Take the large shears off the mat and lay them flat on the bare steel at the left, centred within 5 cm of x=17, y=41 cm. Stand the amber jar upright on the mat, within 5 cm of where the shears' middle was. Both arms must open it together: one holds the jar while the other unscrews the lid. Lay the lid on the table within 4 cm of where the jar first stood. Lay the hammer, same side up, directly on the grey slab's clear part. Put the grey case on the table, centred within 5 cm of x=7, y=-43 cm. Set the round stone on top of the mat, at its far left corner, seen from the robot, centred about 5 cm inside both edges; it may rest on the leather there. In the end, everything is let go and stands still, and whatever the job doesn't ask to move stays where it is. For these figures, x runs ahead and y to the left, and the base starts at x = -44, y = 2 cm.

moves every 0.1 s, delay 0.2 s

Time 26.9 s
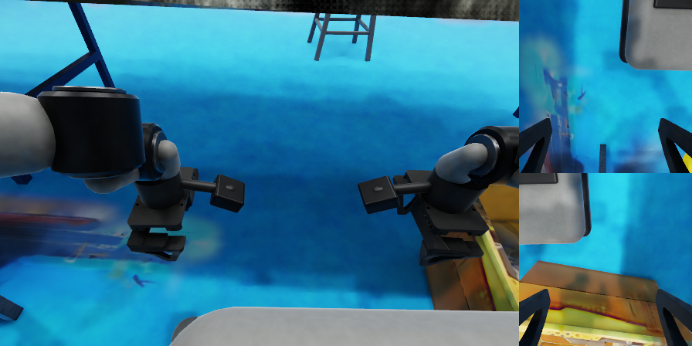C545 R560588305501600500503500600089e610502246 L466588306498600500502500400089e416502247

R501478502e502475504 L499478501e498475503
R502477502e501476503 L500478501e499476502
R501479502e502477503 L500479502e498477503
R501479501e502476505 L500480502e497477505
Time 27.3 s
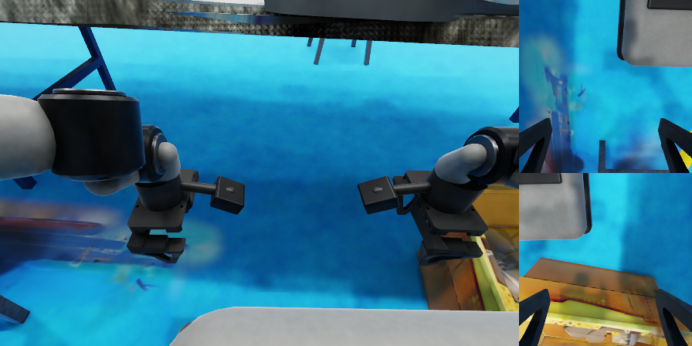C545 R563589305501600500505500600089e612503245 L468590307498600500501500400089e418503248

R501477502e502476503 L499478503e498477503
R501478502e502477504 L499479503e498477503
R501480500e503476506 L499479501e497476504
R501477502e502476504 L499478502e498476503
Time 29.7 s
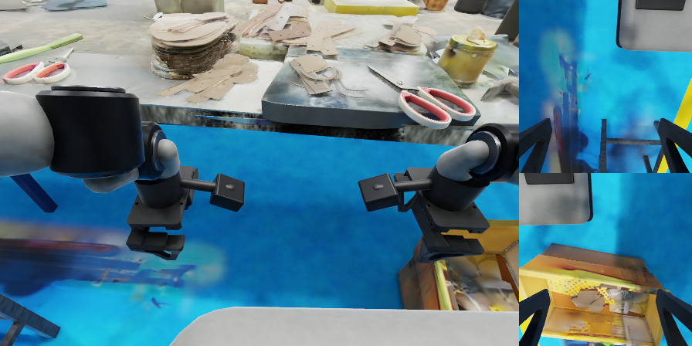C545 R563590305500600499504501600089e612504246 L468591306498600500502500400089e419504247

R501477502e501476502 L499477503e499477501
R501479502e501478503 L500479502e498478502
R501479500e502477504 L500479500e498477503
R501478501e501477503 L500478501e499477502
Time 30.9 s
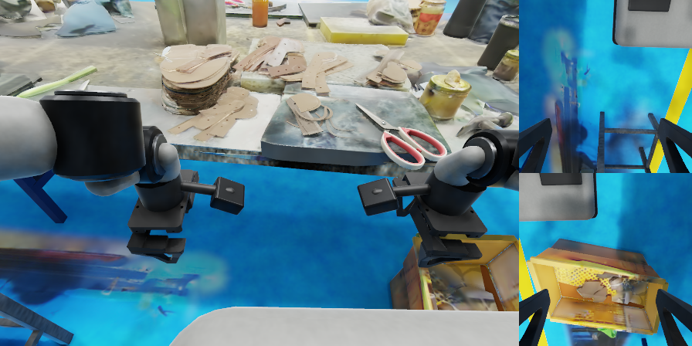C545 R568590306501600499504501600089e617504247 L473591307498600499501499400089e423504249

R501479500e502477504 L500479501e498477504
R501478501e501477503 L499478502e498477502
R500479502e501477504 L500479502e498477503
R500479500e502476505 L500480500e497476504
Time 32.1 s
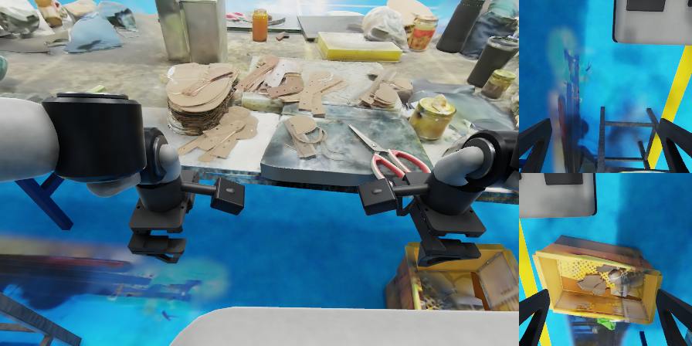C545 R562592304501600499504501600089e611505245 L467592306498600500501500400089e417505248

hold
hold
R500492500e500492500 L500492501e500492499
R500485500e500485500 L500485500e500485499
R500480501e501480502 L500481500e499480500
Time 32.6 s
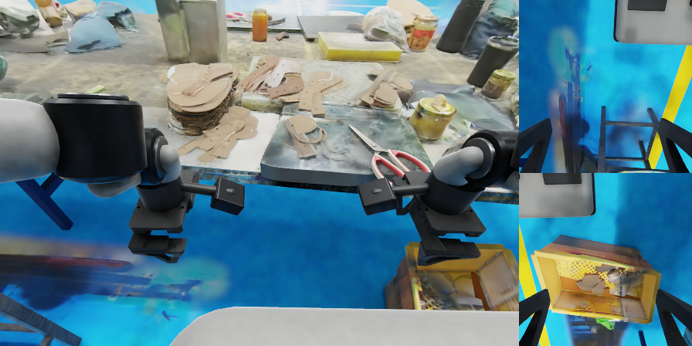C545 R562591304501600500504500600089e611503245 L467592306498600500501500400089e417504248

R500479500e501477503 L500479499e498477502
R501477500e501476502 L500478500e499476501
R500478500e501477502 L500479500e499477502
R500479498e502476504 L501479498e498476503
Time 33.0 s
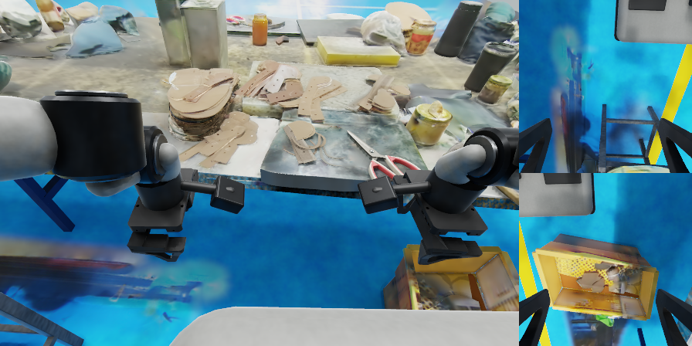C545 R562589304501600501504499600089e611503245 L467590306497600502502502400089e418503246

R500477500e501476502 L500479498e499476501
R500478501e501476503 L500479499e498477502
R500479499e502475504 L500479498e498476503
R500478499e502476503 L500478499e498476502
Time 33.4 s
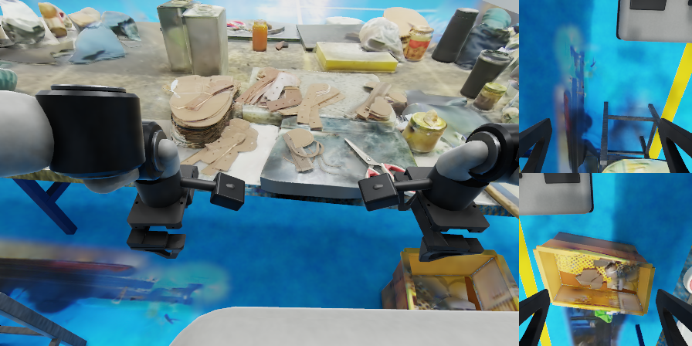C545 R563587305501600500505499600089e611501245 L468588308497600501500501400089e418501249

R501479500e502477504 L501479499e498476503
R501480499e502475505 L501480498e498475504
R500477500e501475504 L500478500e498475503
R500477501e501476502 L500477501e499476501
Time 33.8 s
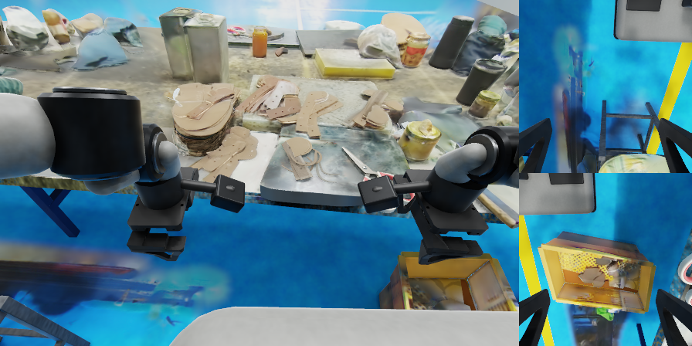C545 R565591306501600500504500600089e614505247 L470592308498600500502500400089e421505249

R500479500e501477503 L500479500e498477501
R500479498e502476504 L499479498e498476502
R501477500e501476502 L499478499e498476501
R501479501e502477503 L500479500e498477502
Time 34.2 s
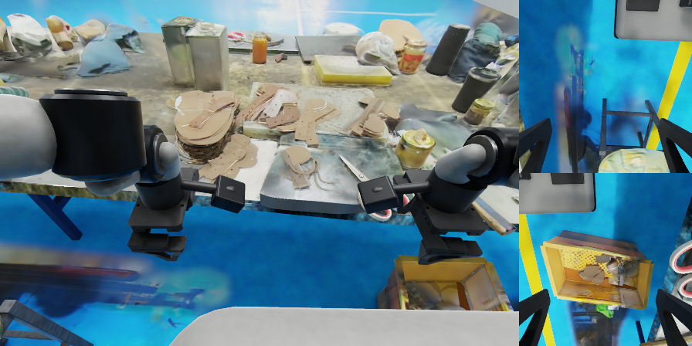C545 R563590304501600501505499600089e612504244 L468591306498600501500501400089e418504248

R500479499e502475505 L500480498e498476504
R500477500e501475503 L500478499e498475502
R500476501e501476501 L500477500e499476500
R500483500e501482502 L500483500e499482501
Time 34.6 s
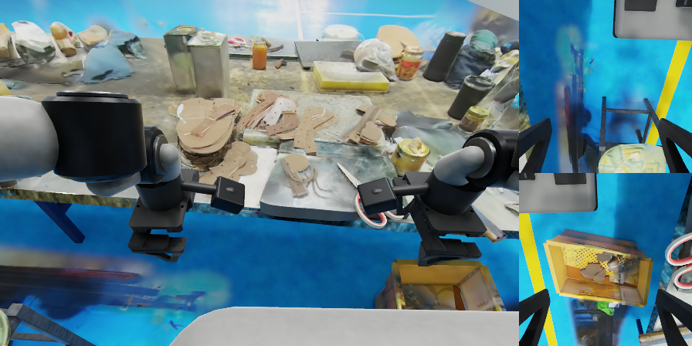C545 R563590304501600500504500600089e612504245 L469591306498600500501500400089e419505248

R500491498e502488503 L500491498e498488502
R501496499e502493503 L500496499e498494502
Re502496504 Le498496503
Re502496504 L500500498e498496503
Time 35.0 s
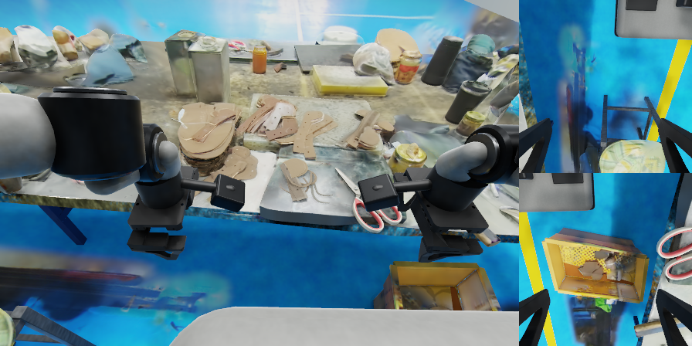C545 R565593304501600501504499600089e614507244 L470594306497600501501501400089e420507246

Re502496504 L500500498e498496503
Re502496504
Re502496505 L500500498
Re502496505
Re502496505
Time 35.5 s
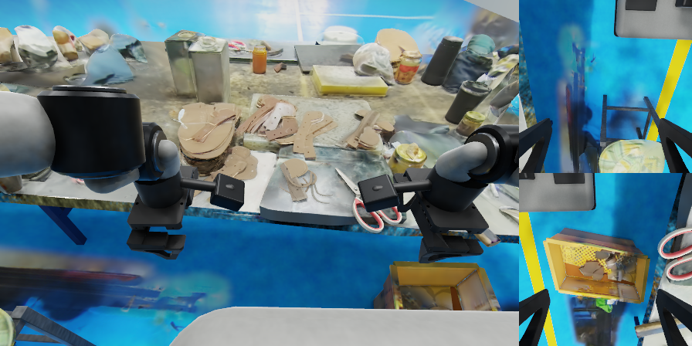C545 R565593304501600501504499600089e614507244 L470594306498600501501501400089e421507246

Re502496505
Re502496505
Re502496505
Re502497505
Re502497505
B505500499
B510500498
B515499497
B518499496
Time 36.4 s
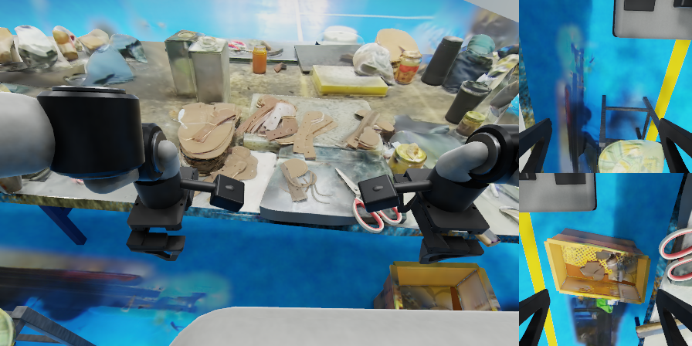C545 R564593304501600500504500600089e614507245 L470594306498600500501500400089e421507247

B519499495
B519499495
B519498495
B519498495
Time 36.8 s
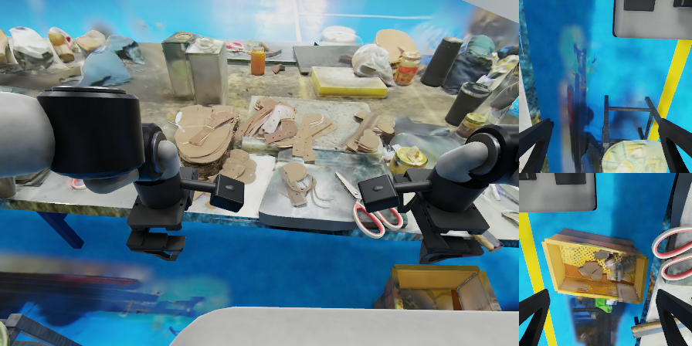C545 R558590304501600500504500600089e607503245 L463591306498600500501500400089e414504247

B519498496
B519498496
B519498495
B519498495
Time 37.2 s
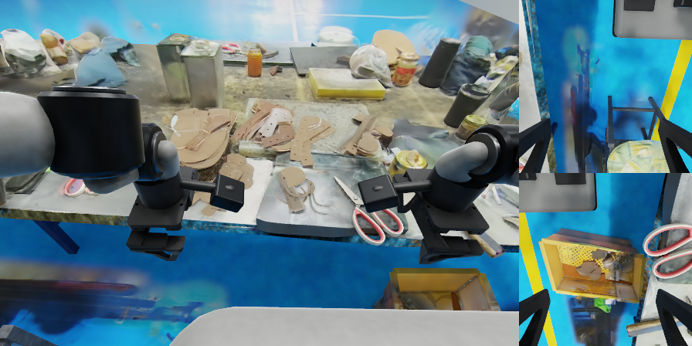C545 R563589305501600500504500600089e613503245 L469590307498600500501500400089e420504248

B519498495
B519498495
B519498496
B519498496
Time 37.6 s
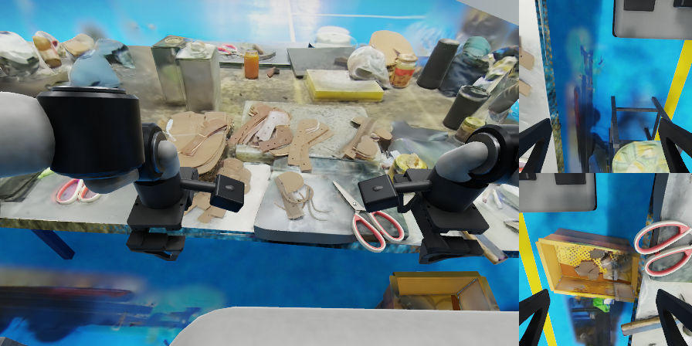C545 R562591306501600500504500600089e611505246 L467592308498600500501500400089e418505249

B519498495
B519498495
B519498495
B519498495
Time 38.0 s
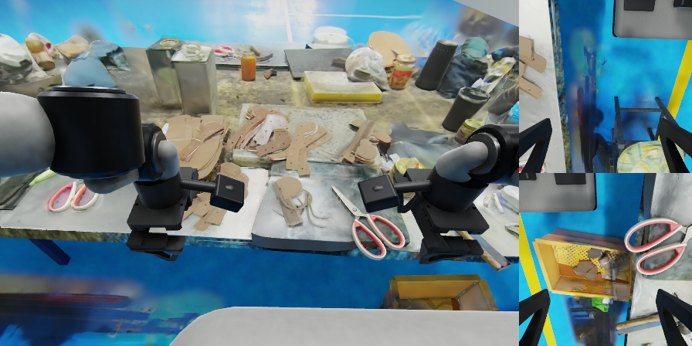C545 R558590307501600500505500600089e606504246 L463592309498600500500500400089e413505251

B518498496
B518498496
B518498496
B519498495
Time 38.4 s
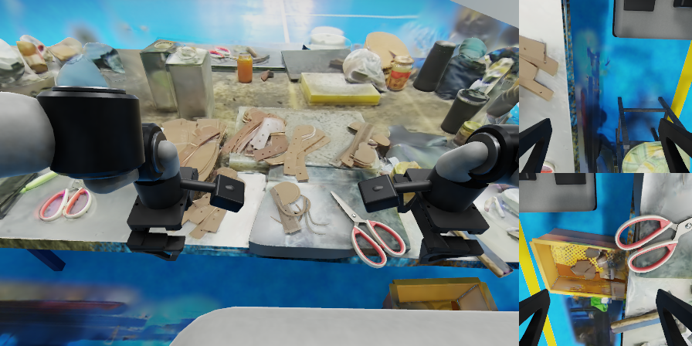C546 R562592308501600500504500600089e611506248 L467593310498600500501500400089e418507251

B519498495
B519498495
B519498495
B519498495
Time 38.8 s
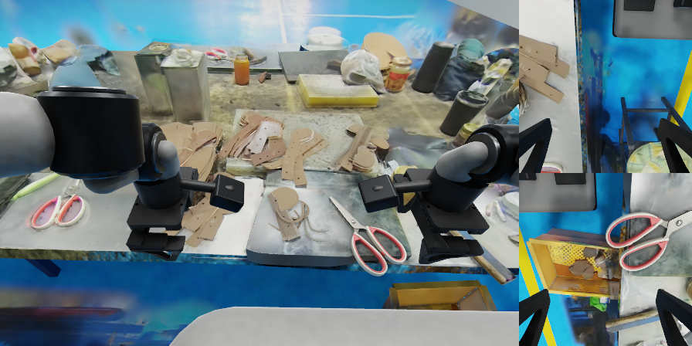C546 R562592304501600500505500600089e611506244 L468593307498600500500500400089e418506249

B519498495
B519498495
B519498496
B519498496
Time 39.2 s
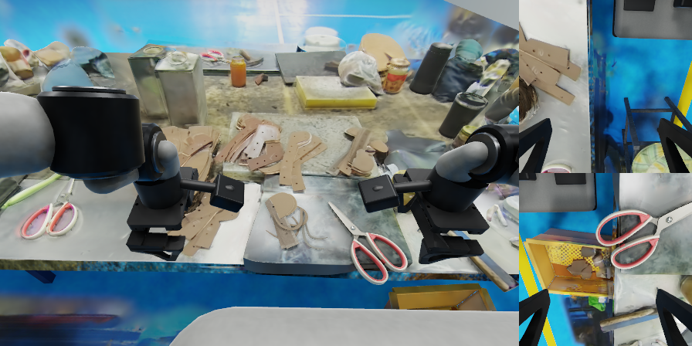C546 R563592305501600500503500600089e613506246 L469593306498600500502500400089e420506246

B519498496
B519498495
B519498495
B519498495
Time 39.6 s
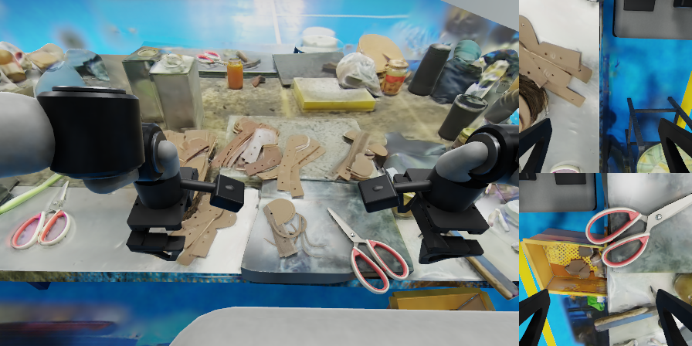C546 R561591310501600500504500600089e611505250 L467592312498600500501500400089e417505253

B519498495
B519498495
B519499495
B519499496
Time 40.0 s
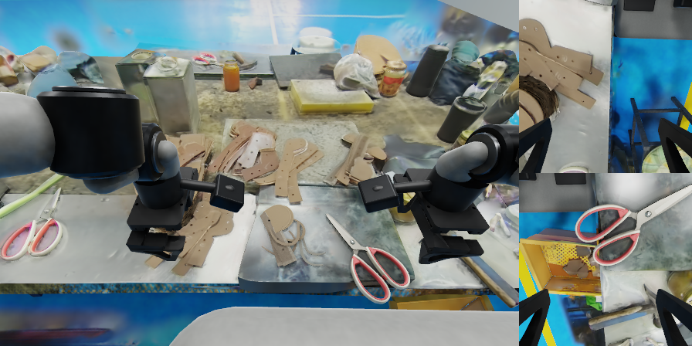C545 R566592306501600500505500600089e614506246 L471593309498600500500500400089e421506250

B519498496
B519498496
B519498495
B519498495
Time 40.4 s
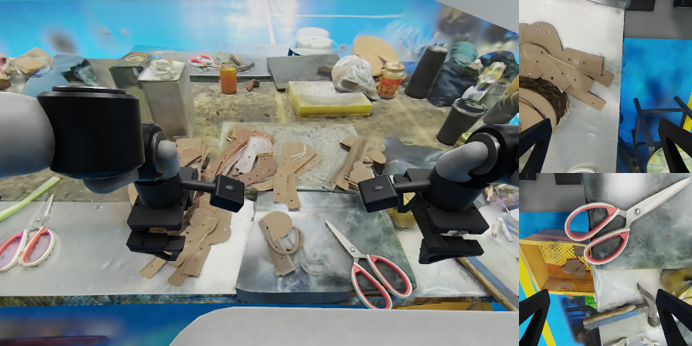C546 R562593304501600500505500600089e611507244 L468594307498600500500500400089e418507249

B519498495
B519498495
B519498495
B519498495
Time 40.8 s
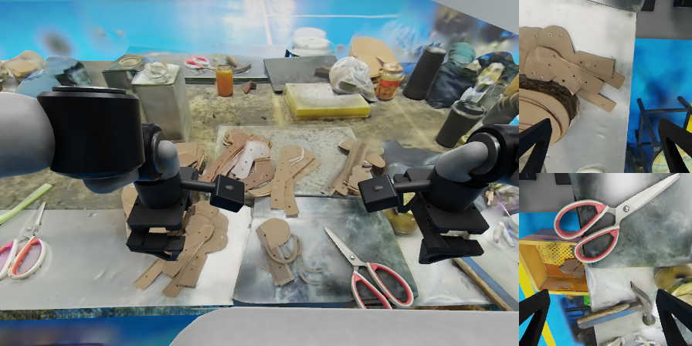C545 R562591308501600500504500600089e611505247 L467592310498600500501500400089e418505251

B519498495
B519498496
B519498496
B519498495
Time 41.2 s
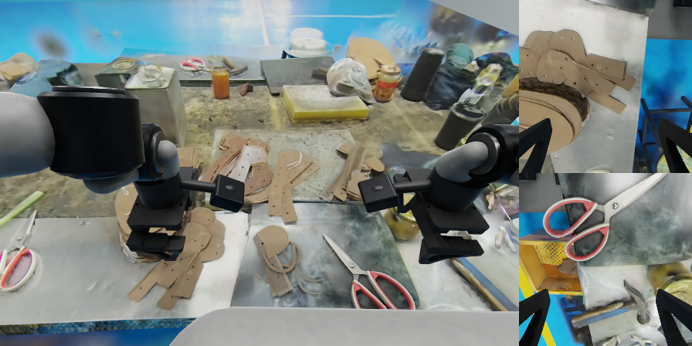C544 R560590306501600500504500600089e609504246 L465591307498600500501500400089e416504248

B519498495
B519498495
B514499497
B509499498
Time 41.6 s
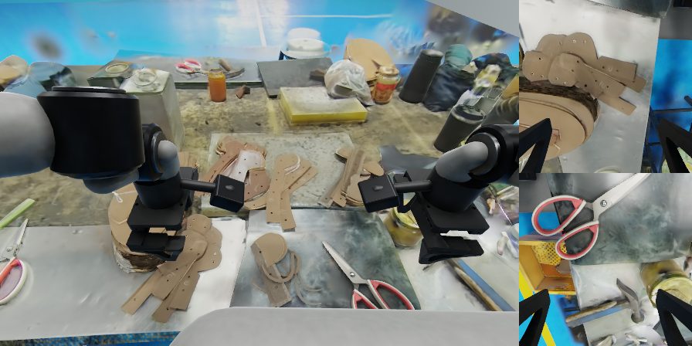C544 R560588305501600500504500600089e609502244 L466589307498600500501500400089e416503247

hold
hold
hold
hold
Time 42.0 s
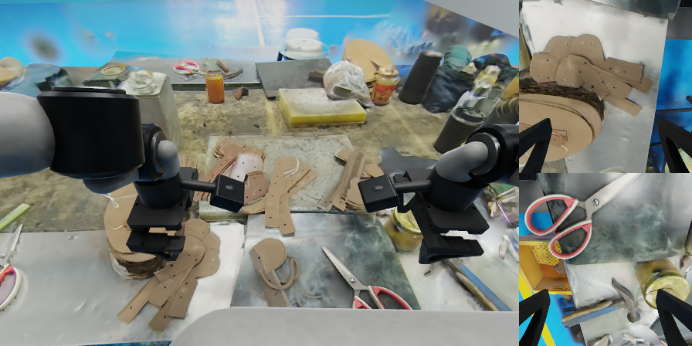C545 R557589302501600500505500600089e606503241 L462590304498600500500500400089e413503246

R503500506500498500500 L507500498500503500460
R506501511500497500500 L514500497500505500460
R516503525501493500500 L532502493500510500475
R522504534500490500500 L546504491501514500500
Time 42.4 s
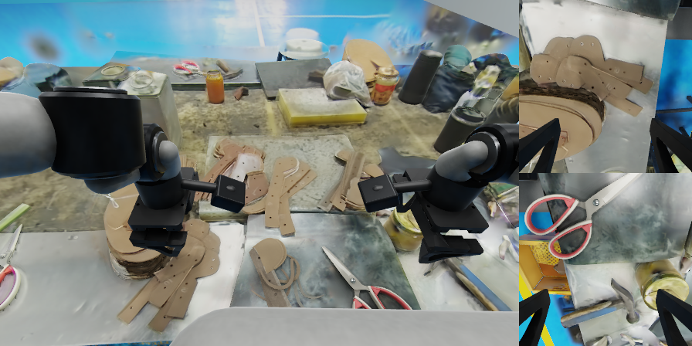C545 R558589303501600500503500600089e606503242 L464590304498600500498500400054e414503249

R531505544500488500500e497498513 L560504488501519499500
R532507549500485500500e497501520 L565504488501521499500
R529505547501486499500 L567505485500522500500
R524503542501487500500 L568505485500522500500
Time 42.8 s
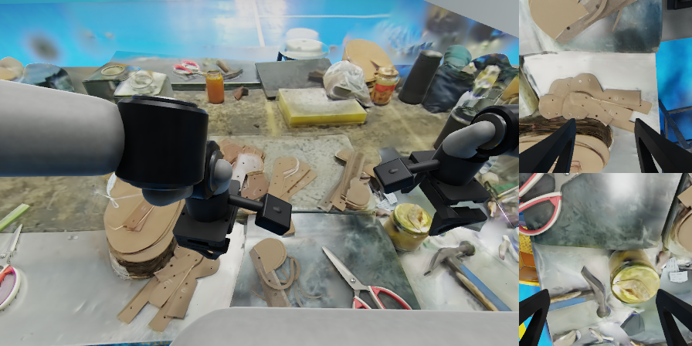C545 R570592319500600500486500599089e606504246 L485593299498600500476500403049e421504265

R515507524499491500500 L568507484499522499500e551507561
R510506515499495500500 L567508485499522499500e558506552
R502502507499497500500 L567506487501522499500
R501500504 L568505486501522499500
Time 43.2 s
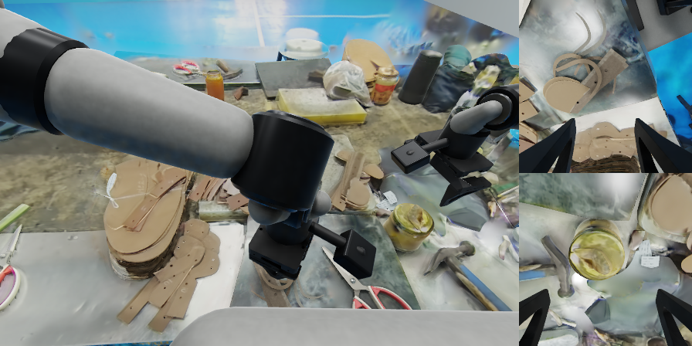C545 R578593331500600501473499596089e606506252 L510596292498600499448498414049e439508288

L566509484500521500500
L566512484500521500500
L560515484499520499500
L551518485499518499500
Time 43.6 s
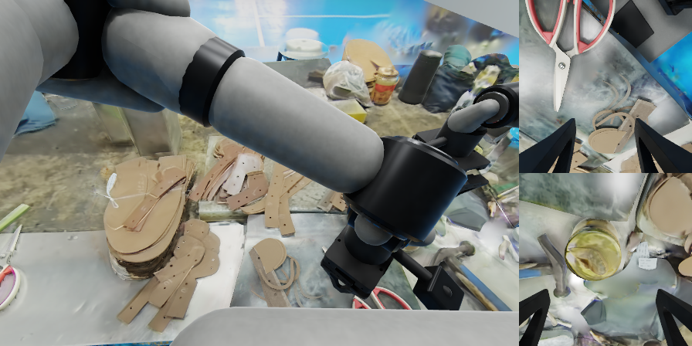C545 R578593332500600500473500596089e606506253 L536599288499600501426500433049e462511299

L530519490499513500500
L514516493500508501500
L504508497500503501500
L502502499
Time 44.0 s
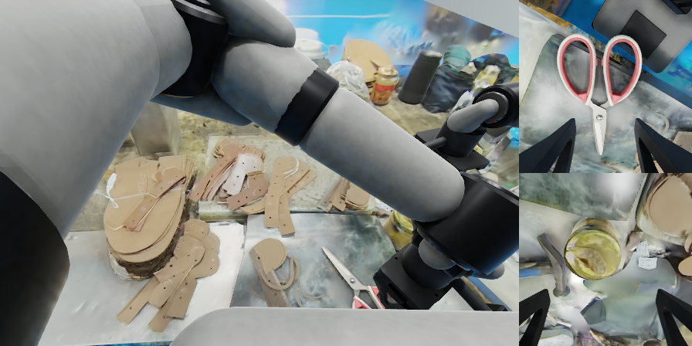C545 R579593332500600500473500596089e606506253 L550606284499600500415500448049e477514301

L502500499
hold
hold
hold
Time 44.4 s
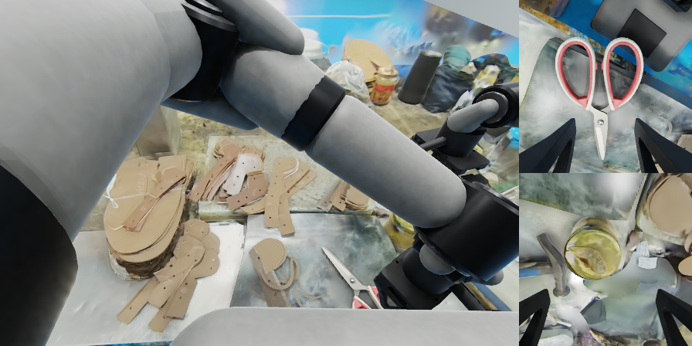C545 R578593332500600500472500596089e606506253 L550607284499600501415499448049e479515301

hold
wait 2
L500504500
L501509501
L502521503
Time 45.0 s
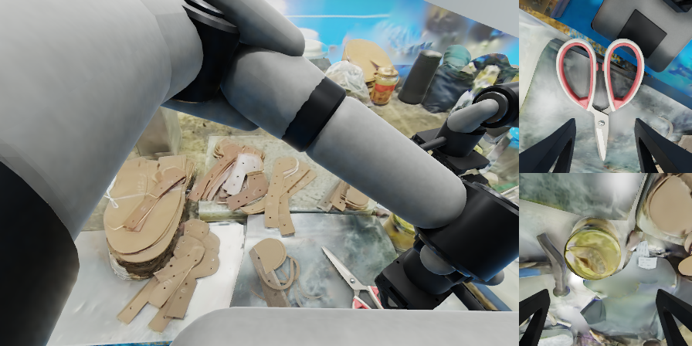C545 R578593332500600500472500596089e606506253 L551608284499600500414499448049e480517302

L505529505
L504532503
L506530501
L505524499
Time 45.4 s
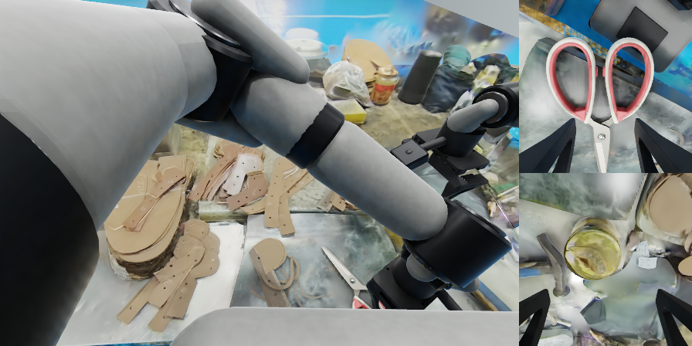C545 R578593332500600500472500596089e606506253 L551619286498600500415498448049e482522302

L504517499
L504511499
L502510500
L502507501
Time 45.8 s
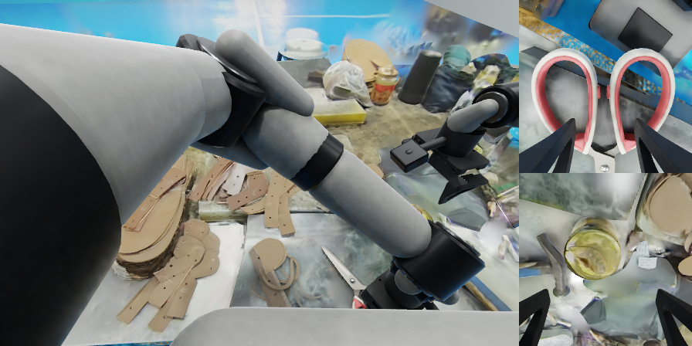C545 R578593332500600500472500596089e606506253 L551627285498600500414498448049e484528303

L502505501
L503501501501500498460
L502500500500500499460
L501499501500500499465
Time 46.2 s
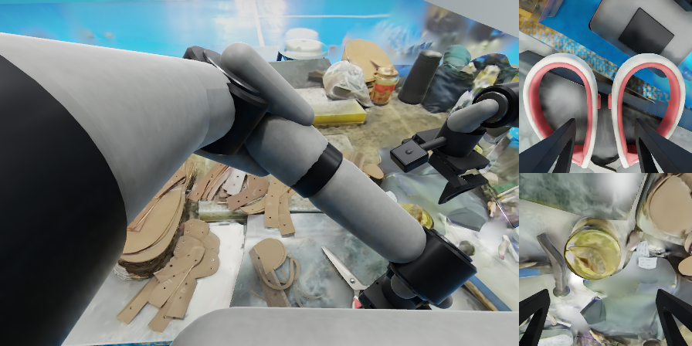C545 R578593332500600500472500596089e606506253 L551630285498600500415498448035e485530303

L501499501501500499470
L501499501501499499470
L501499501501499499470
L500494501
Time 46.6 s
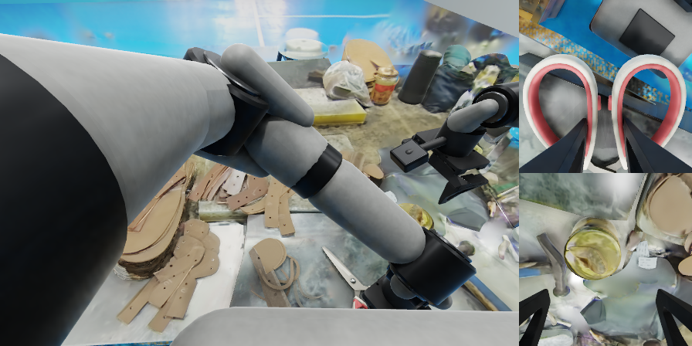C545 R578593332500600500472500596089e606506253 L552630285499600500414499448030e485531303

L500489501
L500478500
L499469501
L498474501
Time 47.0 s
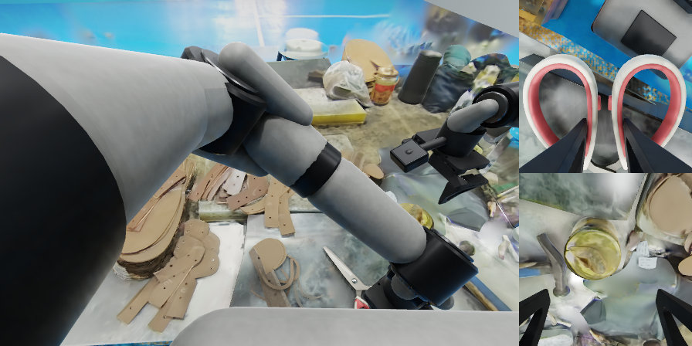C545 R578593332500600500472500596089e606506253 L553626285501600500414501448030e484529303

L496483502
L496492501
L497495500
L498497499
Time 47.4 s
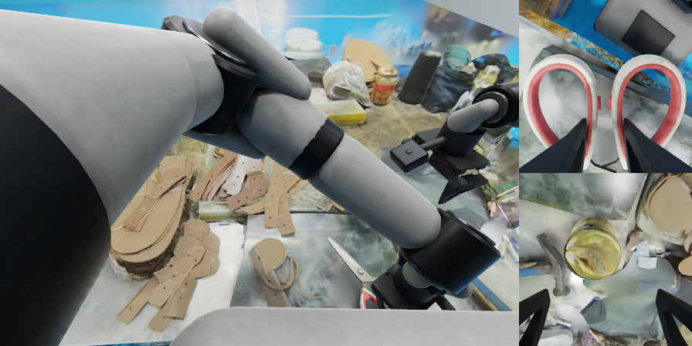C545 R578593332500600500472500596089e606506253 L553619285501600501414501448030e482524303

L498497499
L498497499
L498498499
L499498500
hold
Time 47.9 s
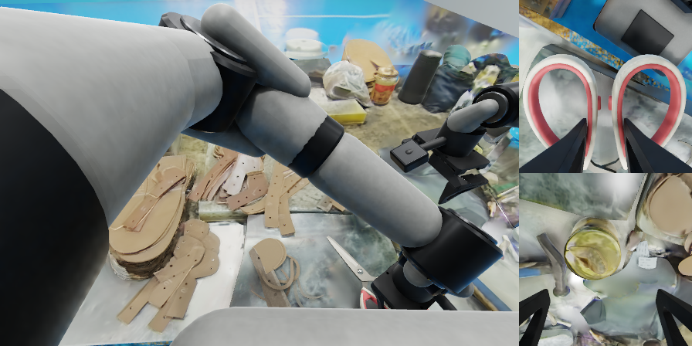C545 R578593332500600500472500596089e606506253 L552619285500600500415500448030e482523303

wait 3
L499492500
L498485500500501500490
L484472503500503500490
L470464505500503500490
L451470510501503500490
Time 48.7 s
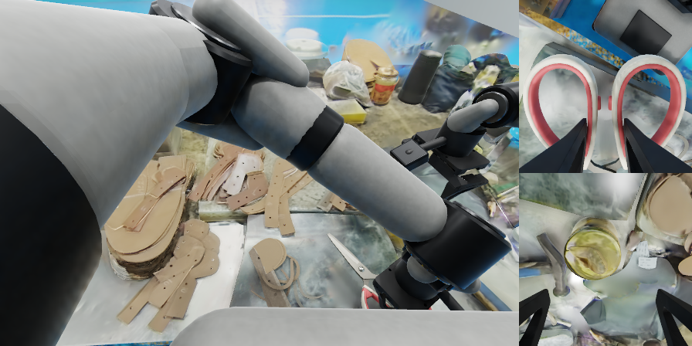C545 R579593332500600500472500596089e606506253 L550613284500600499414500450030e476518301

L439480514501503500490
L430490515501503501490
L431494516501503500490
L431496514501503500490
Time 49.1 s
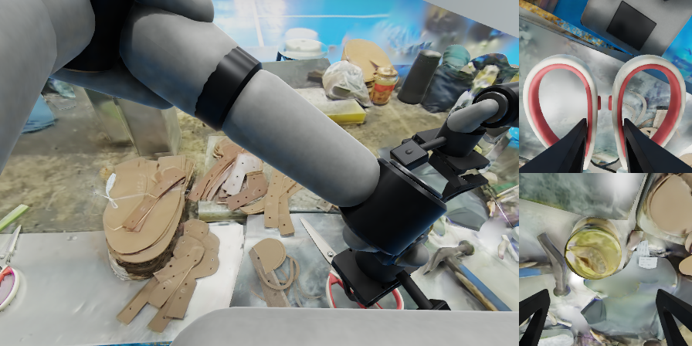C545 R578593332500600500472500596089e606506253 L528604288500600499411499455030e456505293

L431496513501503500490
L432496512501503500490
L431496510501503500490
L430497509502503500490
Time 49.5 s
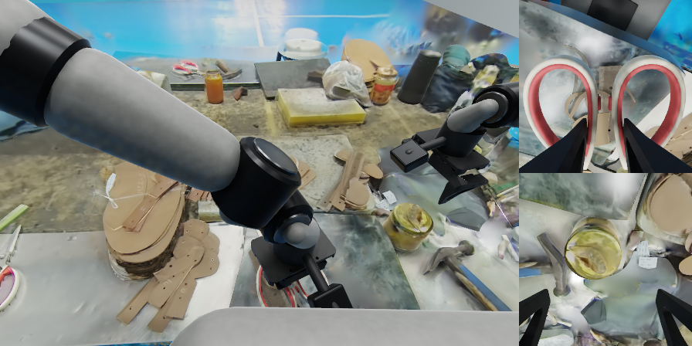C545 R578593332500600500472500596089e606506253 L501603291500600498408499461030e435496274

L429497510503502500490
L431497506502502499490
L432498504502503499490e477513446
R498505496500496500500 L431499502502503499490e479518451
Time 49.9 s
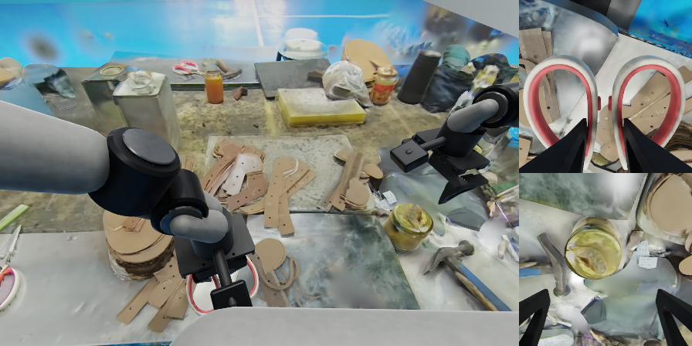C545 R578593332500600500472500596089e606507253 L473603293500600498406499466030e423495251

R496510492500492500500 L429502496500501499490
R493518487500489500500 L429503492499502499490
R491522484500486501500 L430502493499503500490
R490523482500485501500 L431501495500503500490
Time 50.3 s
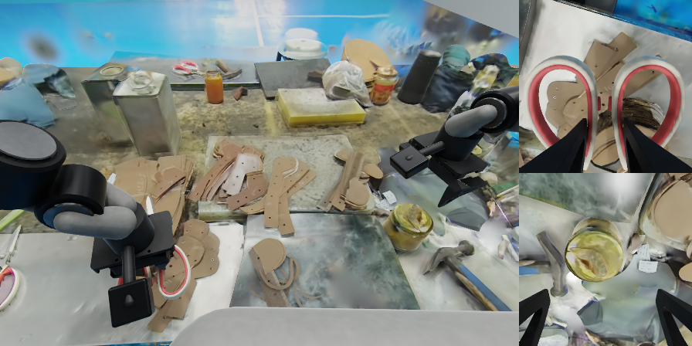C545 R578597331501600500463500593089e606507254 L445603294500600500404500471030e417499235

R491522483500485501500 L431502494500503500490e494508492
R491518485500487501500 L433509492499504500490e492508501
R492515488500490501500 L433520486497502499490
R495507494500495500500 L444539481495503498490
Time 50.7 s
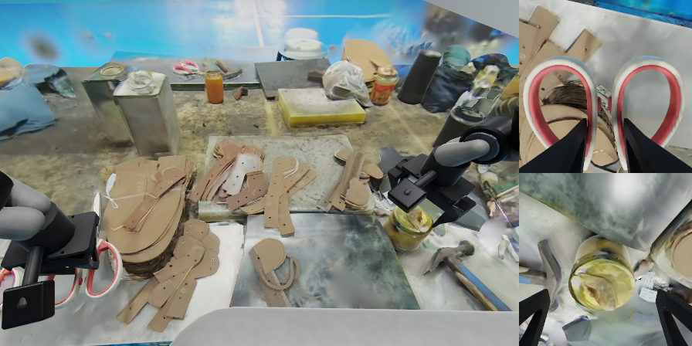C545 R574606324501600500445500583089e606509254 L417602297499600505402500478030e415502233

R496502497 L453547489497504499490
R497499499 L474554493498504499490
R497499499 L487555492497504499490
R498499499 L496543492497503499490
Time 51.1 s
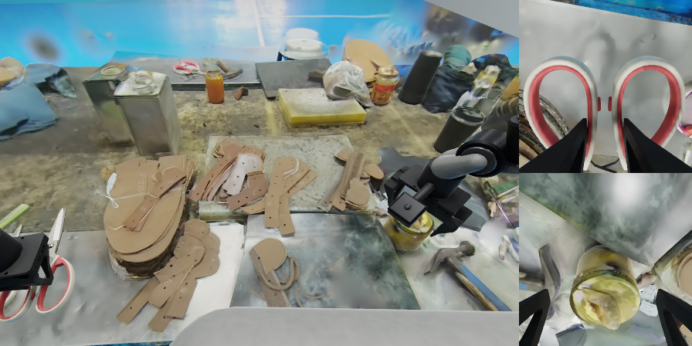C545 R574608323501600500441501581089e607510254 L397619294500600503402500481030e413506242

R498499499 L498530493497502500490
L500519496
L499516497
L500509499500501499521e497507503
